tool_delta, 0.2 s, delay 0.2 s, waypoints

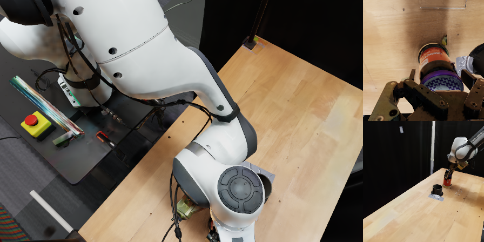R 124 696 32, 10 99 -10, 67 1 74, 88. Camera 785, 0 90 45, 100 0 0

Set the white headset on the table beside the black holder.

R493499434500500500500
